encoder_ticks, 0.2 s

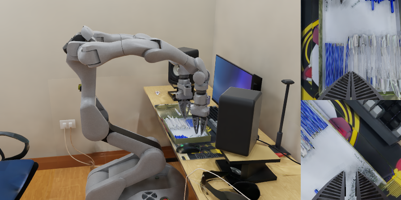R joints 19 -10 -146 -53 94 -50 38, 605 -185 30, 2 3 -100, 76 -65 0, 22. L joints -4 19 104 -73 -36 48 -55, 567 16 42, 1 -17 -99, -100 -3 -1, 0. Camera 108 -1759 819, 13 93 -34, 99 -13 0
2266,1934,388,1449,3119,1485,2480,22,1998,2265,3231,1219,1638,2594,1419,0

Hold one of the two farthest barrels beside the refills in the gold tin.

2304,1887,439,1345,3253,1414,2304,24,1998,2265,3231,1219,1638,2594,1419,0
